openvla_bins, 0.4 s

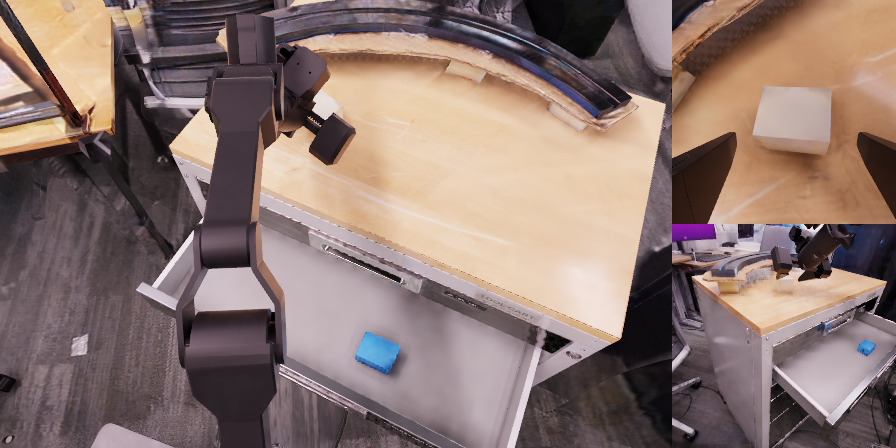R -37 -172 723, 35 -19 92, 77 61 -17, 80. Camera 591, 0 -50 -87

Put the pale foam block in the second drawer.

138 123 151 128 128 129 242
